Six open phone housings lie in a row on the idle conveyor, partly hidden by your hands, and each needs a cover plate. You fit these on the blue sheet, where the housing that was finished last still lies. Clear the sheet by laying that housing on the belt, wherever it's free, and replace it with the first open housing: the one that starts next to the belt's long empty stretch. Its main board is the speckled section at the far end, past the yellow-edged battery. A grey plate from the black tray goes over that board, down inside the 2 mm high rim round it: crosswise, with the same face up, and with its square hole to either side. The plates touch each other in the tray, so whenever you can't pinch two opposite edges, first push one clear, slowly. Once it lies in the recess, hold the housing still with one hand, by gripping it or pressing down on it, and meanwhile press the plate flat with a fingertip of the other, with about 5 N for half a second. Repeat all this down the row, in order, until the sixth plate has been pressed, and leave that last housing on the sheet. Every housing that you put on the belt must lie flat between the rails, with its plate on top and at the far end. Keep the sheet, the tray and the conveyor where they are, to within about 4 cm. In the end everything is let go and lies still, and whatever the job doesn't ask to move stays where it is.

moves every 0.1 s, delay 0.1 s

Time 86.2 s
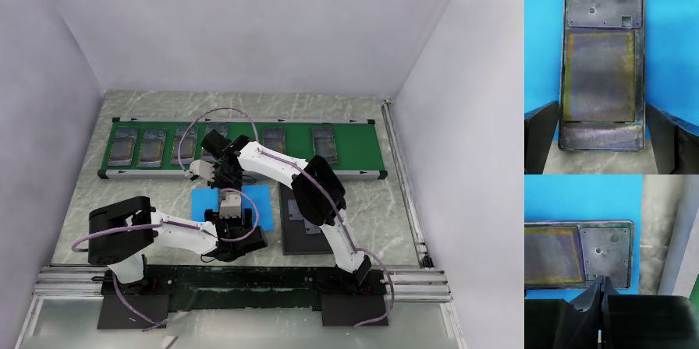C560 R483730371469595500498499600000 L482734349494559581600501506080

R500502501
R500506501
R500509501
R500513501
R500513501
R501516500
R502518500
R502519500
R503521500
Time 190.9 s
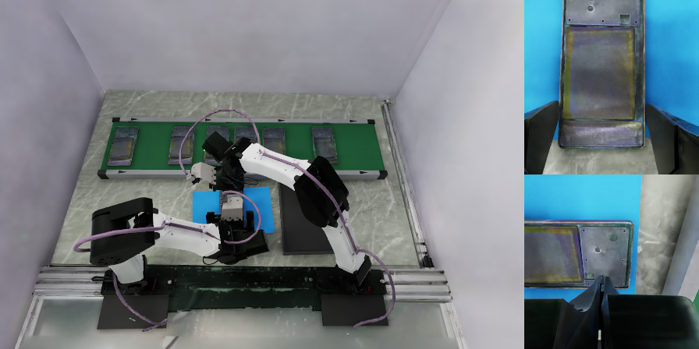C560 R484730369470595500495499600000 L483734346495560580600500507080

R501515501
R500514501
R501515500
R502516500
R502516500
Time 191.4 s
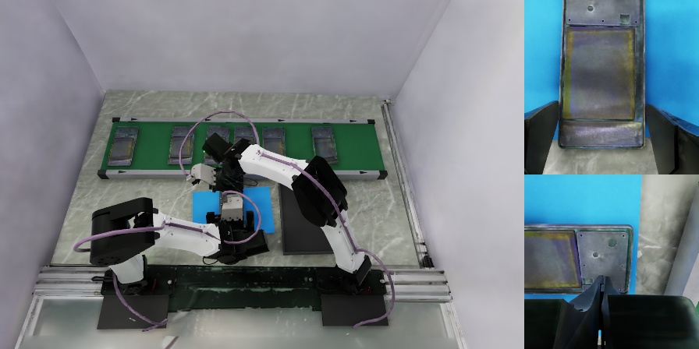C560 R484732369470595500495499600000 L483734346495560580600500507080

R502517500
R502517500
R502515500
R502513500
R502512500
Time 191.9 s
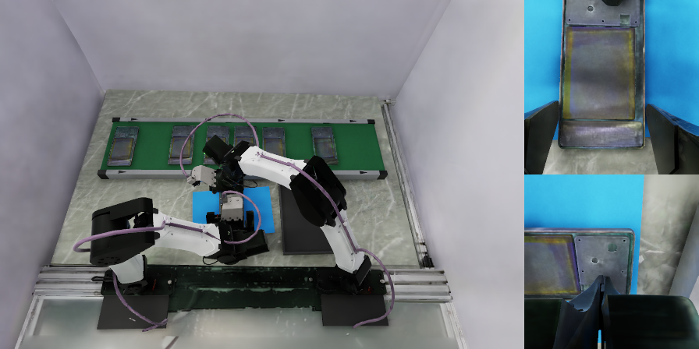C560 R484734369470595500495499600000 L483734346495560580600500507080

R502512500
R502512500
R502512500
R502512500
R502511500
R502511500
R502512500
R502511500
R502512500
R502511500
R502511500
R502511500
R502511500
R502502500
R502493500
R509481499500504499500
R515470499500509499500
R526469499500516499500 L500496502500499498490
R536468499501523500500 L500492504500498497490
R542471501502527501540 L500488506501497495490
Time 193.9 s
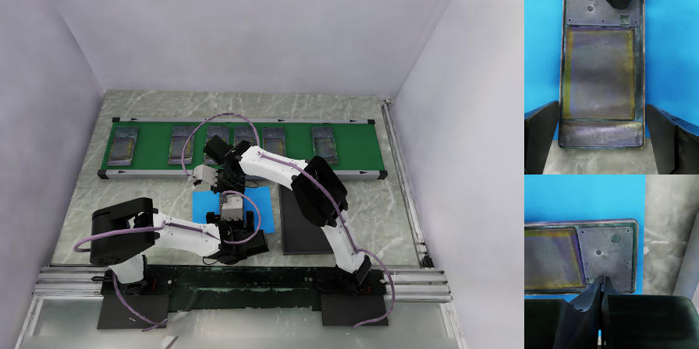C560 R487732367472596501504500600000 L483734346495560580600500507080

R545476503502530501540 L501484507501497493490
R542482508503531502540 L501480509502496492490
R540486508503531503523 L501477511503496491490
R539487506504531503519 L502466511504496492490
R537485506504531503511 L502455512505496493490
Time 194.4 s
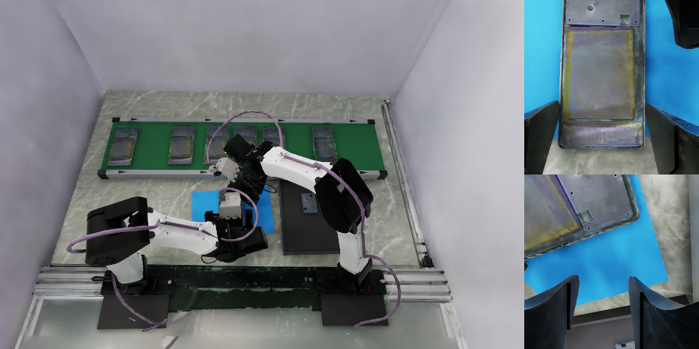C560 R505729364477597509540501592060 L482732346495563577600498508080

R533484508505528503500 L502442513506497493490
R530485508505526503500 L505430516507497492490
R527488508505523503500 L509423518509497491490
R527489506504522502500 L498428525510497493490
R527489506504521502500 L485436531509498495490
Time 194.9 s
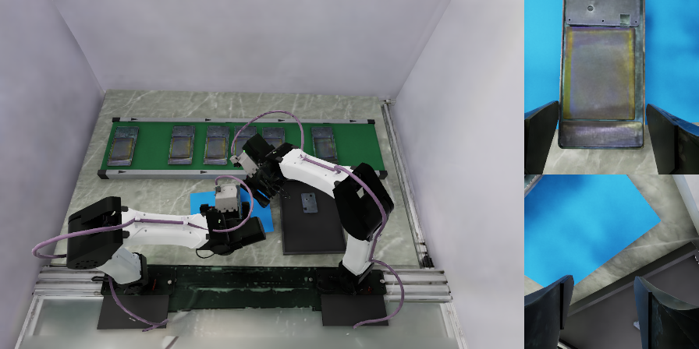C560 R514727364480597515561500579060 L482719347496565576600496509080

R528489506504521502500 L474443536509498497490
R521490506505516502500 L481452530509499497490
R521490505505516502500 L480459530510500498490
R522490505505516502500 L477467531509501499490
R527491505504519502500 L470469537509501498490
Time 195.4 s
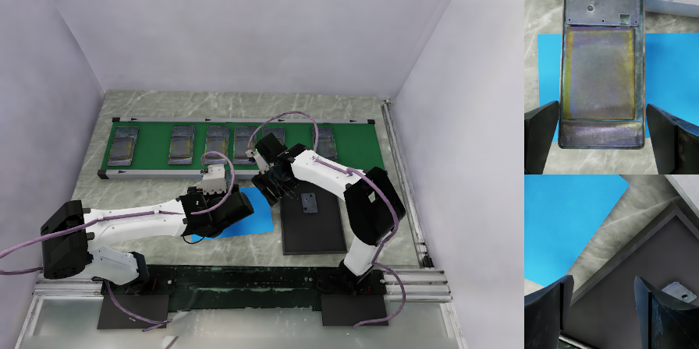C560 R520727364484597519575500566060 L472711354494567574600499509080

R522490506504516502500 L478467535510500496490
R523490506504516501500 L483465536512501494490
R523492504504516501500 L485466538512502494490
R528493502503518501500 L478469543512502494490
R523492502504515501500 L482468539513500494490
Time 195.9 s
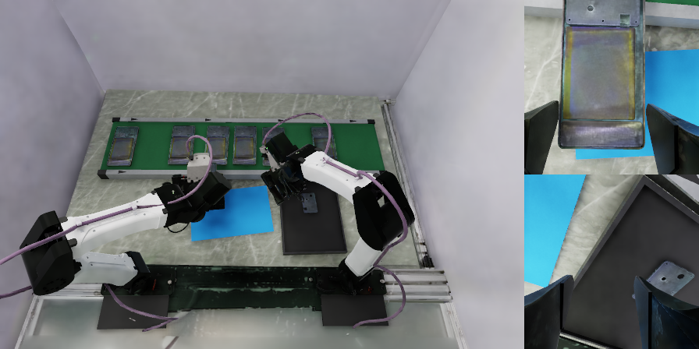C560 R527726364487597521586500552060 L459711363493569572600502509080

R524492504504516501500 L484465539514502494490
R524492503504516500500 L485465541514503495490
R529493502503518500500 L478465546514502495490
R524493502503515500500 L481464542515500495490
R526494502503516500500 L482463542516502495490
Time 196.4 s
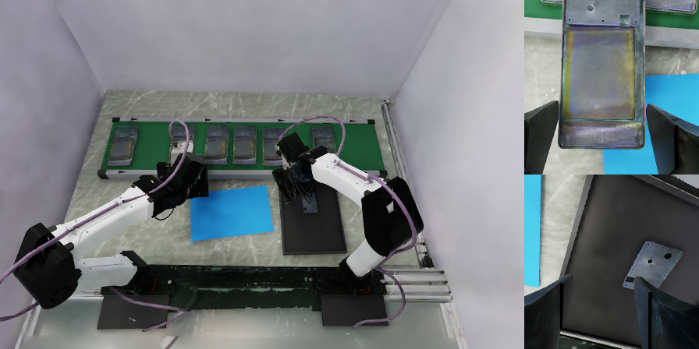C560 R534725364491597524594500535060 L447711371493571570600502509080

R526495500503516499500 L482462543517503496490
R530496498502518499500 L475462548517502496490
R525495499503515499500 L479461544518500497490
R523496500503514499500 L480462545517502497490
R521498498502512499500 L479463548517503498490
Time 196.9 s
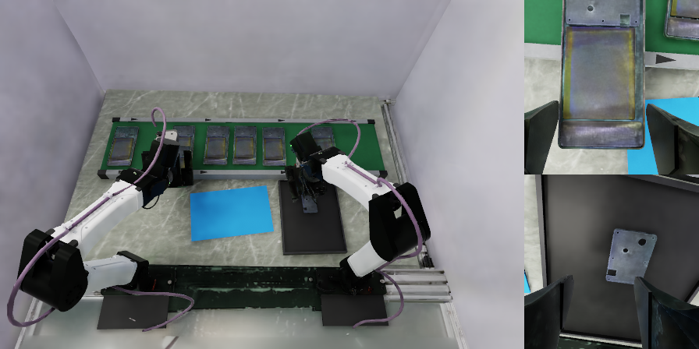C560 R541725365495596526598500519060 L438711378495572569600501506080

R523500498502513499500 L472462553517502498490
R520499498502511499500 L476458550519500499490
R516500500503508499500 L478454553521502500490
R511502502503506499500 L477451558522503500490
R509501502503504499500 L481450554522502500490
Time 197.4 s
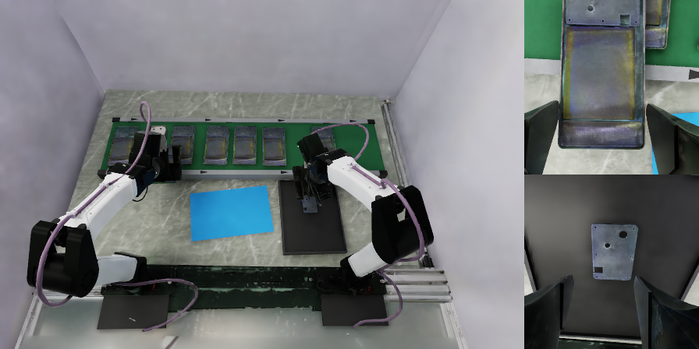C560 R544727363498597525599500510060 L429715384499575566600499503080

R509503503504504499500 L473452557522500501490
R508502503504503499500 L482451549523501502490
R508504503503503499500 L478457553522501502490
R508504503503503499500 L471463555522500502490
R507504504504503499500 L467467558522500503490
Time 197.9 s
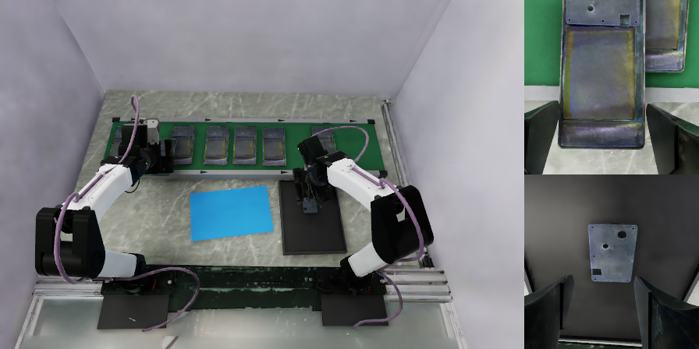C560 R544728363498597525600500510060 L422717391500575566600498502080

R508505503503503499500 L473463554522500503490
R508503503503503499500 L479464550523500504490
R507501504503502499500 L482466545522499505490
R507500504503503499500 L483469542522499505490
R508500503502503499500 L484471539521498504490
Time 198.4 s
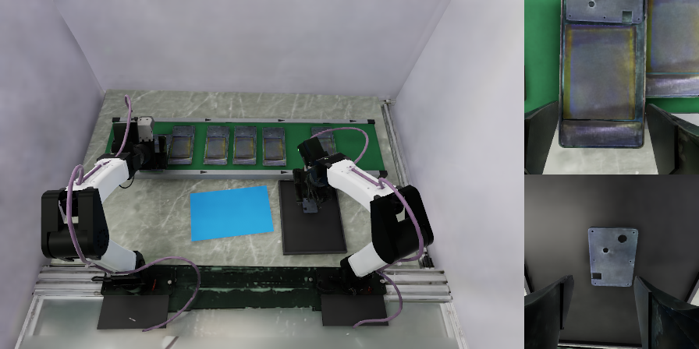C560 R544729363497597526600500509060 L416722398502573568600497500080

R508500502502502499500 L486473534519498504490
R507500502 L488474531518498504490
R504499501 L489473530518498504490
R502497502 L489471529518498504490
R500496502 L489473528517497504490
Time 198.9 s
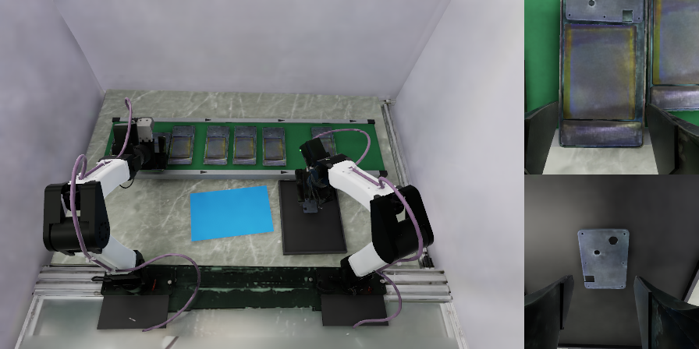C560 R546730363499596526600499507060 L415725400502572570600498500080

R500496502 L490474527516497503490
R500498501 L490475527516497503490
L490474526515497503490
L490473525515497503490
L490472525515497503490
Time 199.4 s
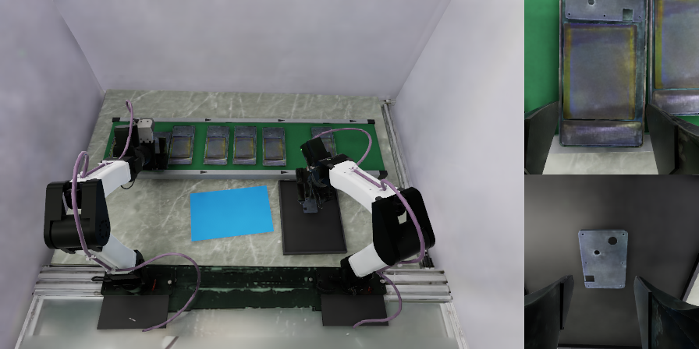C560 R546729364499596528600499507060 L415726400502571571600498500080

L490472524515497503490
L490472524515497503490
L490472524514497503490
L490472523514497503490
L491473522513497503490
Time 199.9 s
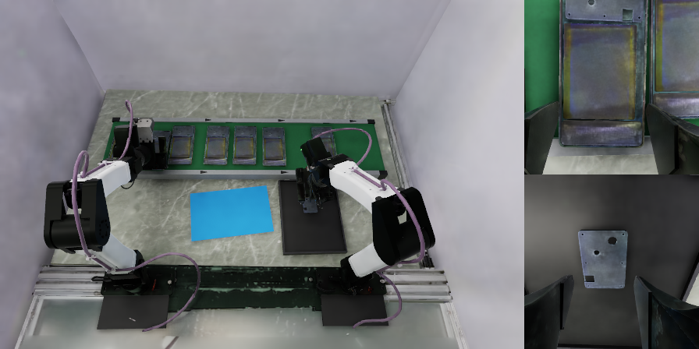C560 R546729364499596528600499507060 L415725402501569573600498500080

L493475519512498503490
L495479516510499502490
L496482512507499502490
L497486508505499501490
L498489506503499501490
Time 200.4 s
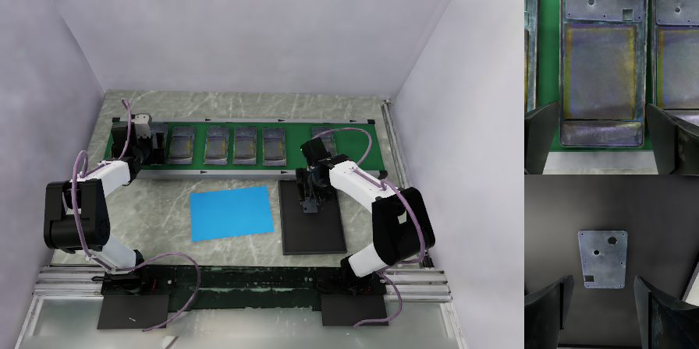C560 R546729364499596528600499507060 L413721405499563578600500502080

L499491504
L500494502
L501496500
L501498498
L502499498
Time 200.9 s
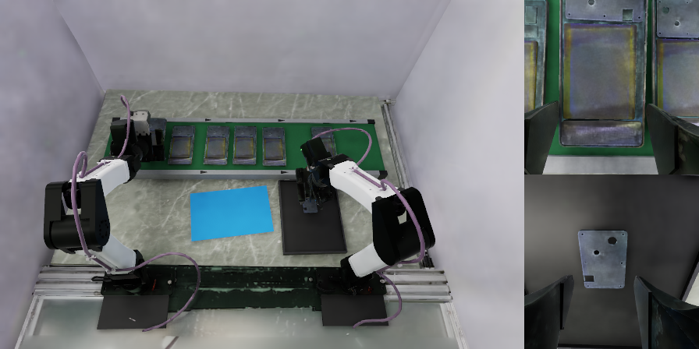C560 R546729364499596528600499507060 L413719407498561579600500502080

L502501498
L502503498
L502504498
L502504498
L501504498
L501504498
L500503498
L500507498497500500490
L499510499495500500490
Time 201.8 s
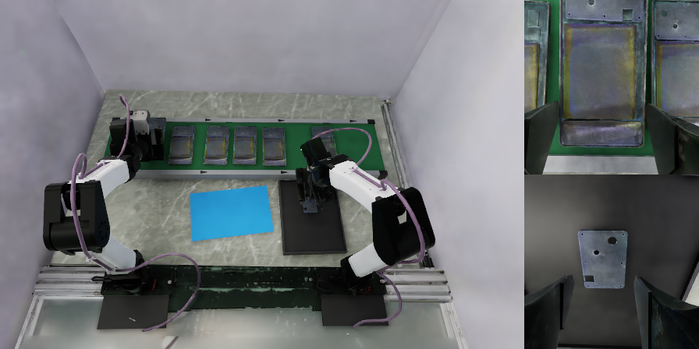C560 R546729364499596528600499507060 L413718407498560580600500502080

L499514499494500500490
L498516500493500499490
L497520501492500500490
L497523500490500500490
L497522499490500500490
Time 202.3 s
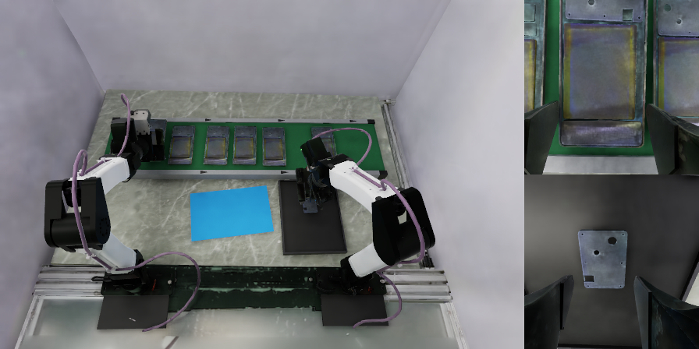C560 R546729364499596528600499507060 L413721407498564577600500502080

L497521499491500500490
L497516498493500500490
L497513498495501500490
L497511497496500500490
L497509498497500500490
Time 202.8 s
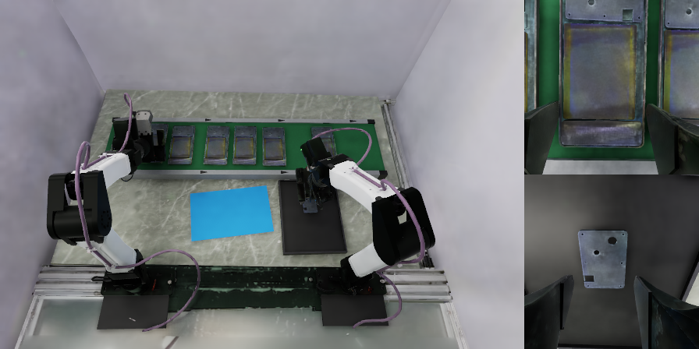C560 R546729364499596528600499507060 L413724407498568573600500502080

L497509499497500500490
L497509499497500500490
L497508499497500500514
L499506498498501500507
L500503499499501500507
L501503498
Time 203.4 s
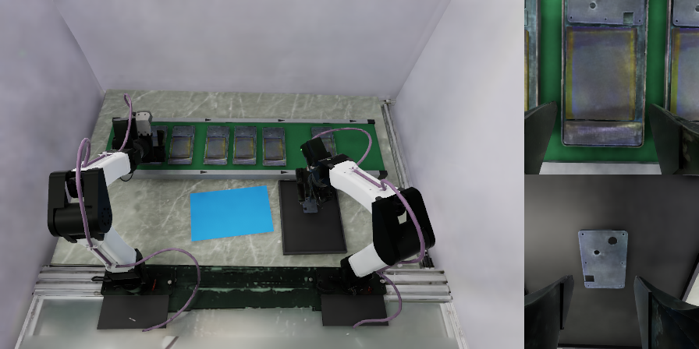C560 R546729364499596528600499507060 L411725408498569572600501503086

L501504497
L501504497
L501504497
L501504497
L501494497
L501484497
L493468497500500500500
L484452498503500500500
L471456498508501501500
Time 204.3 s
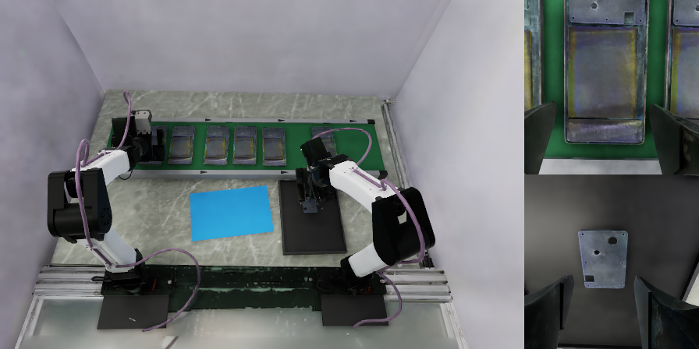C560 R546729364499596528600499507060 L410721408497570571600501503086

L462469496510502501500
L460488494510503501500
L473499495507505500500
L480503496507506500500
L486502500508507500500
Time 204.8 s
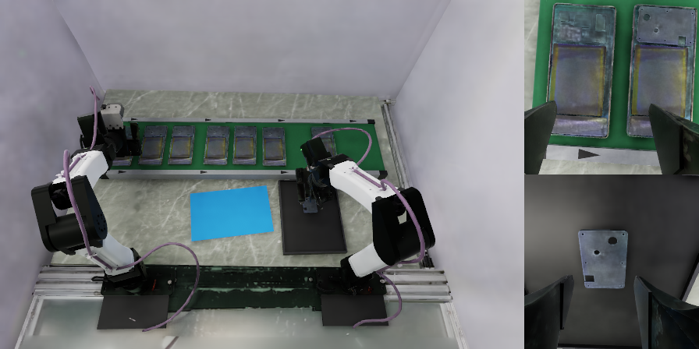C560 R546729364499596528600499507060 L393714406494563577600502506086

L486503501508506500500
L486505500507505500500
L493507500505504500500
L500510500504504500500
L503512500503504499500
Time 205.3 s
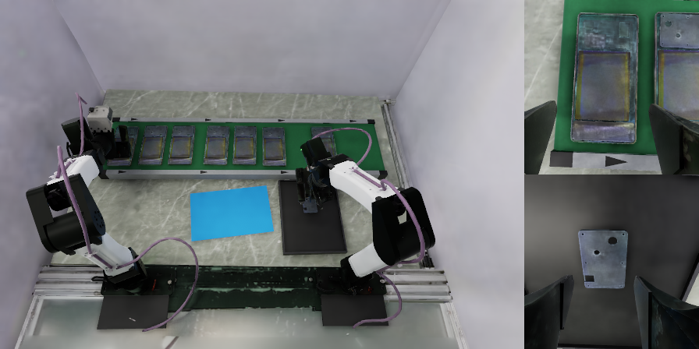C560 R546729364499596528600499507060 L386714407495557582600503504086

L504514500502504499500
L503513500501503499500
L504513499
L505512499
L505513498
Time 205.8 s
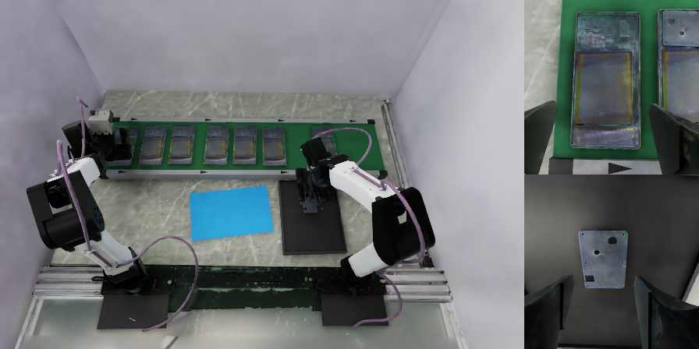C560 R546729364499596528600499507060 L386717407496556583600503502086

L505512497
L505509497
L505506498
L504505498
L504506498
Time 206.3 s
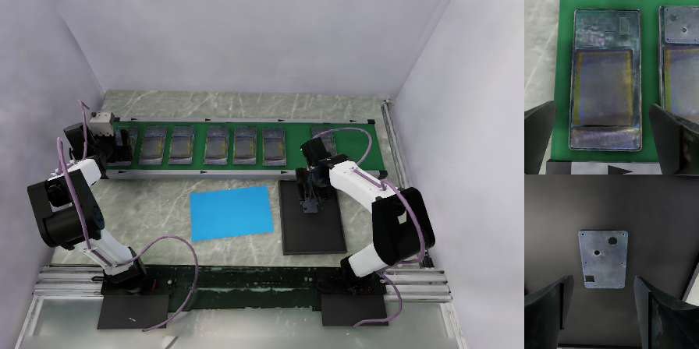C560 R546729364499596528600499507060 L386718407497556583600503502086

L505506498
L504506497
L503504498
L502502499
hold
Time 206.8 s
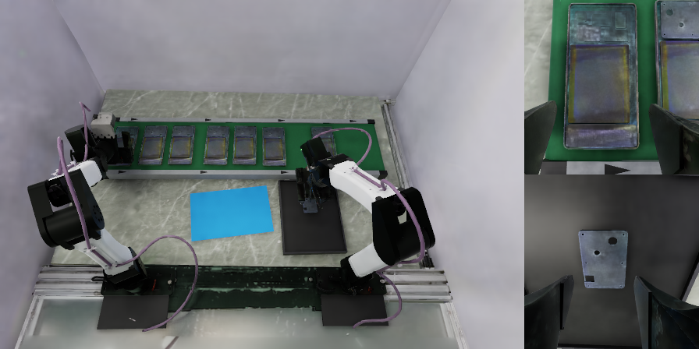C560 R546729364499596528600499507060 L387720406498556583600502501086

hold
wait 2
R500504499 L498503499499499500500
R499509499 L496506498498498499500
R499512499 L496508497
R499515499 L496509497498499499500
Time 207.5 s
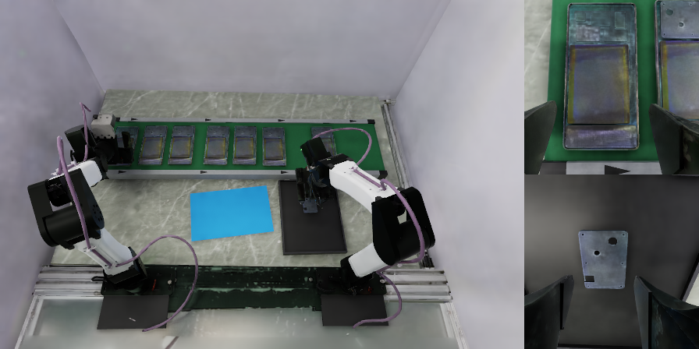C560 R546730364499596528600499507060 L386721406498556583600501501086

R500514498 L498506498
R501515496 L499506499498499499500
R501515495 L500505500
R501513494 L500506500
R501511494 L500507500498500499500
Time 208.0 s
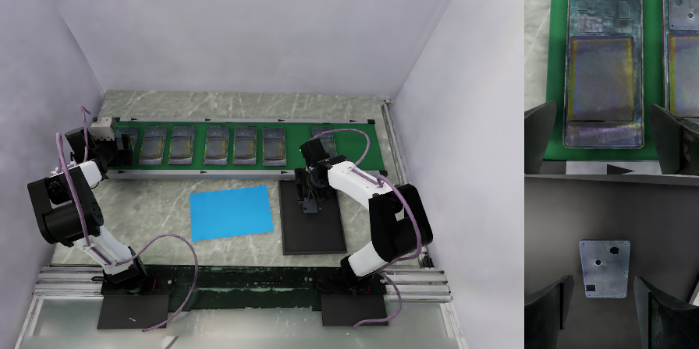C560 R546732365499596529600499507060 L386724405498558581600500502086

R502509494 L501507499
R502509494 L501507499498500499500
R502509494 L500504500
R502508494 L500502500
R501504497
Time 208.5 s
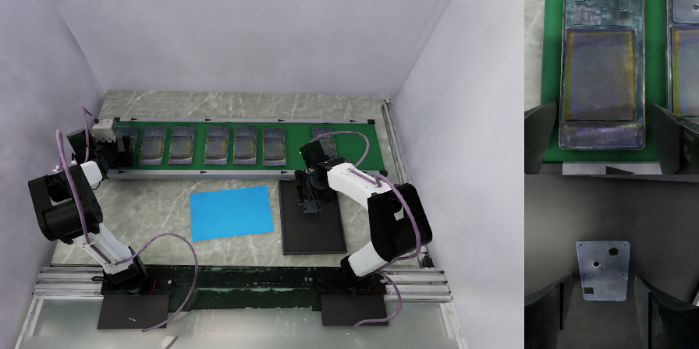C560 R546734364499596528600499507060 L386726405499560580600499502086

hold
hold
hold
L500499501500500500477
L500499501500500500477
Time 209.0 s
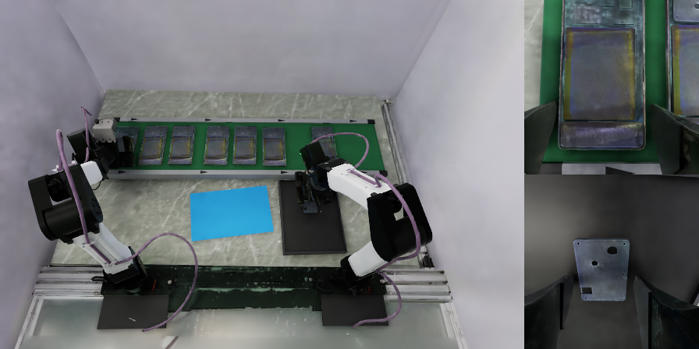C560 R546734364499596528600499507060 L386726405499560580600499502081

L500499501500500500482
L500499501500500500483
L500499501500500500483
L500499500500500500483
R500500500500501500477
R500500500500501500477
R500500500500501500482
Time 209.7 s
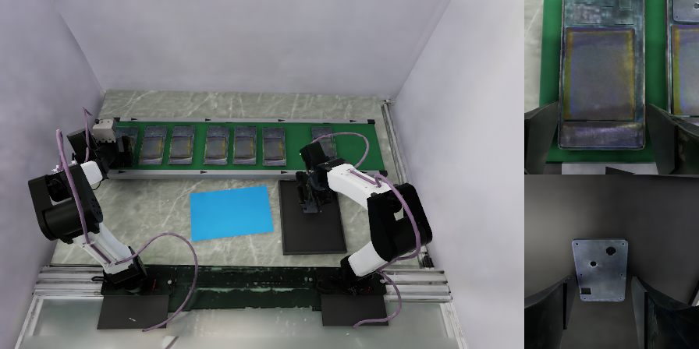C560 R547734364500596528600498507044 L386726405499560580600499502080

R499500499499500500494
R499500499499500501494
R499500499499500501494
R499500499499500501504 L500489500
L500480500
L506467497
L513456492
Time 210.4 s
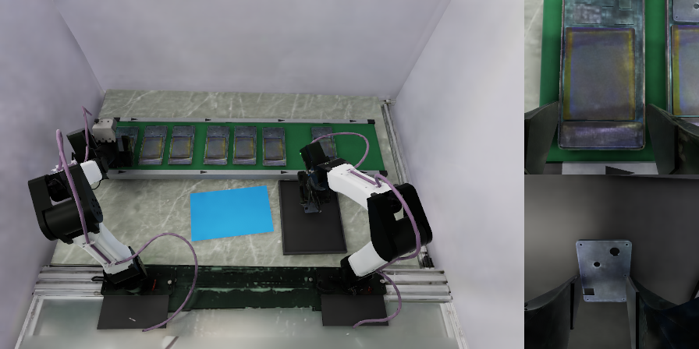C560 R547734364500596528600498507044 L386726405500561579600498502080

L515453492
R499494499 L521456490504498502490
R499489499 L530465489504498502490
R499483499 L537475483503497501490
R499482499 L531486482502497501490
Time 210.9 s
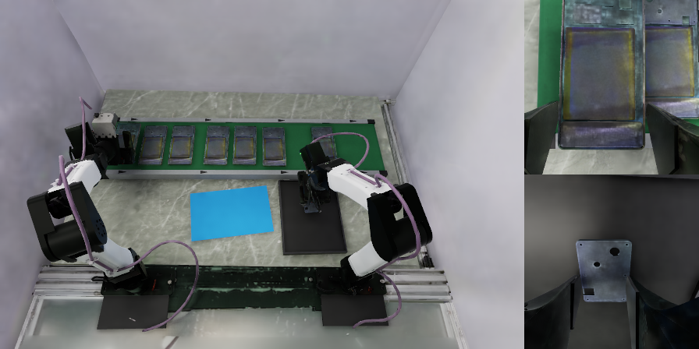C560 R546734363499596527600499506044 L397713399501561580600499499080

R495477501500497499500 L529493479501496500490
R491473504502493499500 L528495479501495500490
R487469506503490499500 L534495477501495501490
R488473505503490499500 L528492482502496501490
R486478503503486499500 L527491483503495501490
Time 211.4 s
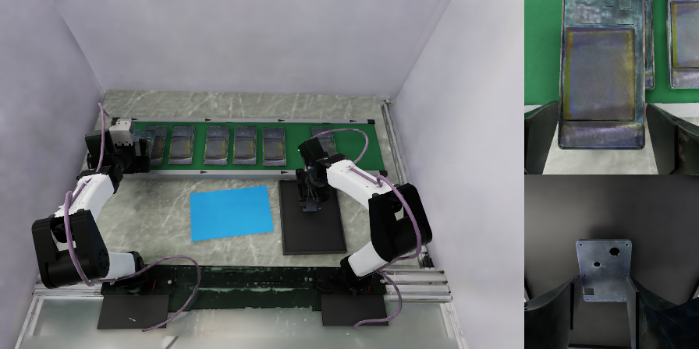C560 R543729364497597526600501510044 L410713391502562578600499498080

R484483502502483498500 L526493482503493501490
R480485502502480498500 L532497477502493501490
R482486503503482498500 L526497481502494500490
R483488504503482498500 L524495481503493500490
R483490504502482498500 L522496481503492500490
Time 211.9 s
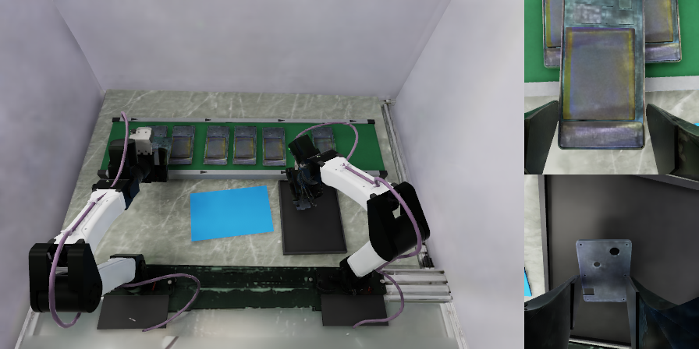C560 R537727363492596525597501526044 L423712383502562579600499498080

R479489505502480498500 L528498477502492501490
R482489506503482498500 L524497481502493500490
R481489504503481498500 L521497482502491500490
R481489504503481498500 L519499482502490501490
R478489505503479499500 L525500478503490501490
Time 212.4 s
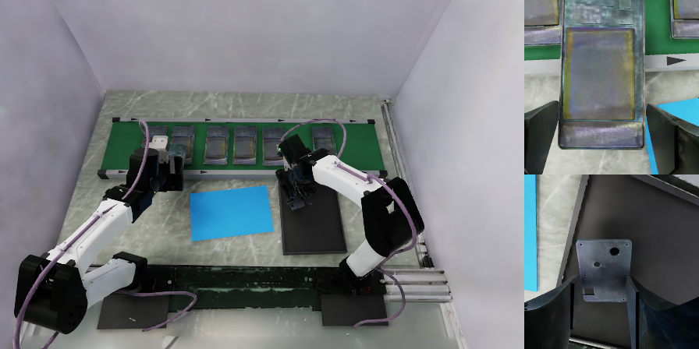C560 R532727364489596524591500541044 L435712376502562578600500498080

R481489505503482499500 L520499482503492501490
R482489505503482499500 L517498482503490500490
R480489505503481499500 L516497482504488501490
R477489506503479499500 L523496480504488501490
R480489504503481499500 L520495485505490500490
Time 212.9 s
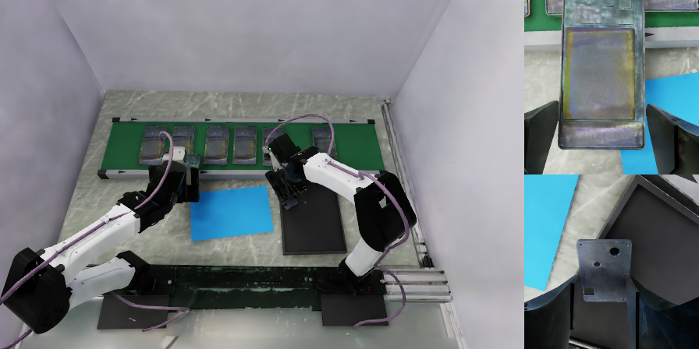C560 R524727365484596521582501558044 L451714365504564577600501494080

R481489503503481499500 L518493488505488500490
R480489503503481499500 L519489490507487500490
R477489504503479499500 L525487488508488500490
R480489504503482499500 L522487491508490499490
R480489503503481499500 L519490491508489499490
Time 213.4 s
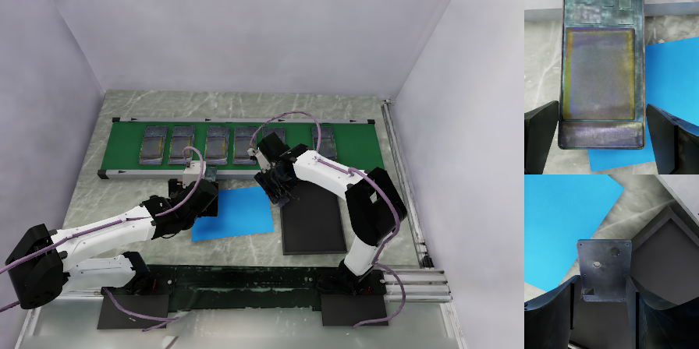C560 R518727366481596519572501570044 L462716358503565576600501495080

R480489502503480499500 L518492491508488500490
R477488503503478499500 L525493488508489500490
R480489502502481499500 L521493491508491500490
R480489502502481499500 L519496492509490500490
R480489502502480500500 L517499493509490500490
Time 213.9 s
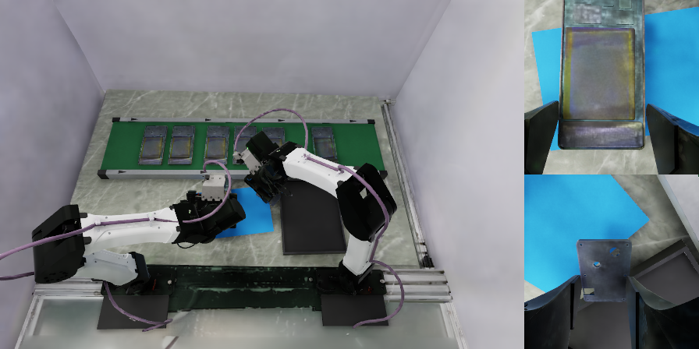C560 R512726366478596516559500581044 L473718350501566575600500498080

R476489502503478500500 L523503490509491501490
R480489501503481500500 L518500493509493500490
R476489501503478500500 L512506497510493500490
R471489501502475500500 L508511500511493500490
R464489502502470500500 L505513504511494501490
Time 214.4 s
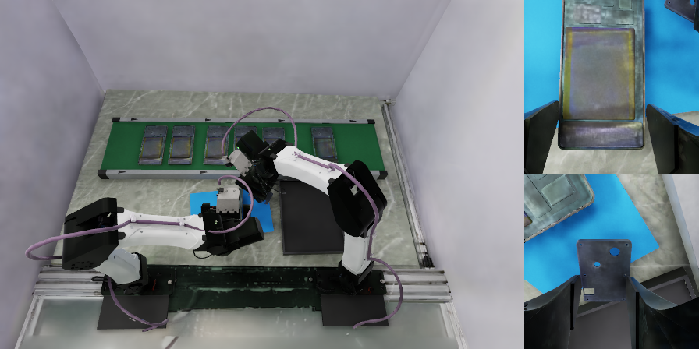C560 R505726367475596512543500591044 L481725345498567574600501503080

R462489501502468500500 L504512505511495501490
R473489498502474500500 L502500510511496499490
R478489497502476499500 L499496511512496498490
R481490497502478499500 L496497509511497500490
R479490499502478500500 L494499509510497501490
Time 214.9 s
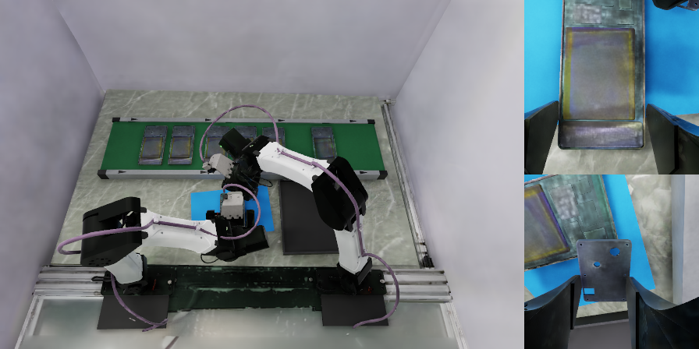C560 R495726369472596505518500598044 L485731344497567574600499505080

R483491498501482500500 L491499508510498503490
R486491497501484500500 L491498508510498504490
R488491497501485500500 L490497507509498504490
R487491497502486500500 L490497506509498504490
R487492497501487500500 L490496506508498504490
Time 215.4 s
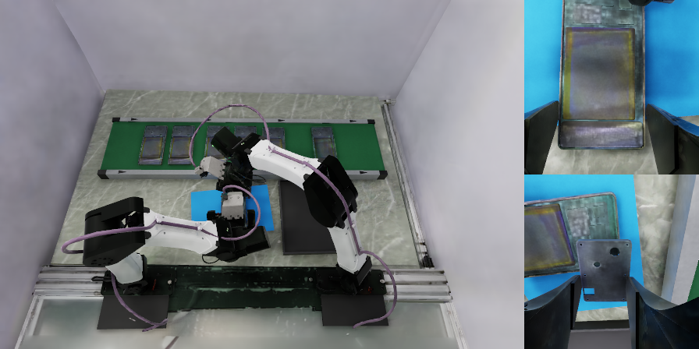C560 R490726370472596501504500600044 L485731344497565576600498505080

R490495496501489500500 L490496506508498504490
R493497497501491501500 L491496506508498504490
R495498497501493501500 L491496506507498503490
R495497497502493501500 L493495506506499503490
R496497498502494501500 L495494505505499502490
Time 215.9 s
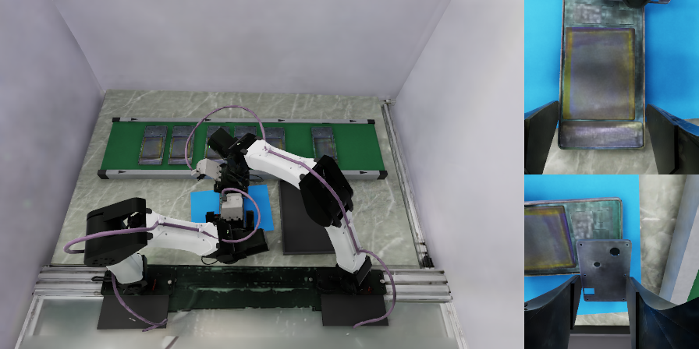C560 R489727370472596500499500600044 L483732345495562578600500506080

R496496498502494500500 L498495504503499501490
R496497497501494500500 L499496502
R496497497501494500500 L500498500
R496496497501495500500
R497496497501495500500 L501499500
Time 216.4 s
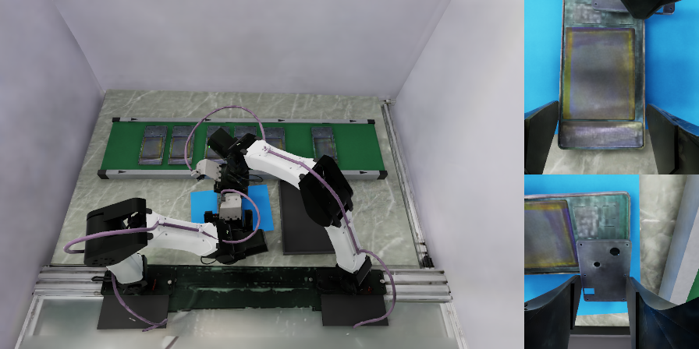C560 R488727370472596500497500600044 L482731346493559580600501507080

R497496498501497500500 L502498500
R499496499 L503498500
R500496501 L503499500
R500496501 L503498500
R500496502 L503498500
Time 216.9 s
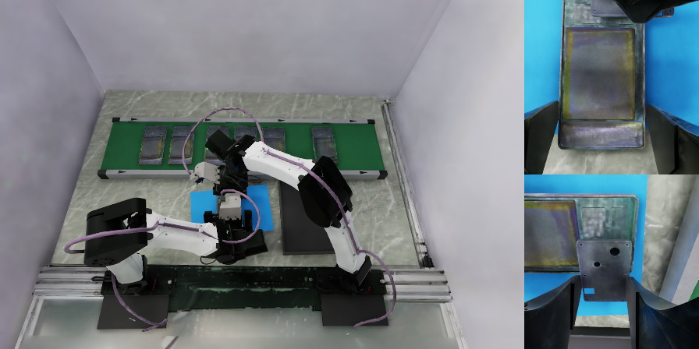C560 R488727369472596499494499600044 L482731346493559580600502507080

R500497502 L503498500
R500498501 L503499500
L502499500
hold
hold
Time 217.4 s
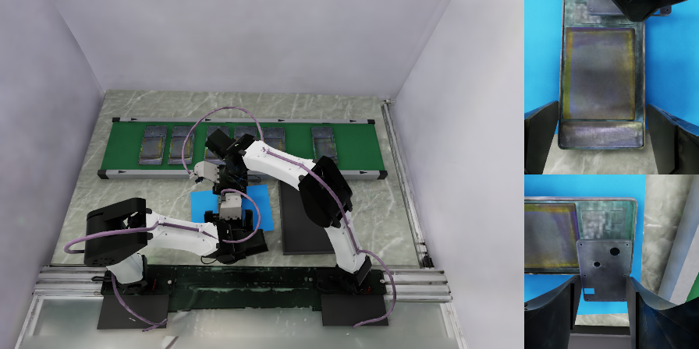C560 R487726369472596499494499600044 L482731346493559580600501507080

hold
R496504500 L501504499
R492508500 L501508499
R492508500 L501508499
R489512500 L501511499
R488513500 L500513499
R487513501 L499514499
R487512501 L497515499
R489512502 L496514498
